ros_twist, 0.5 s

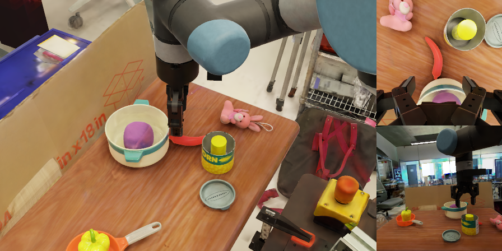R 580 -166 79, 0 0 -100, -48 88 1, 73. Camera 205 379 730, 38 -59 -72, -84 -54 0

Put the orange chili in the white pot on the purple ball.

twist: {linear: {x: 0.002, y: 0.002, z: 0.000}, angular: {x: 0.00, y: 0.00, z: 0.01}}
gripper: {position: 0.074}
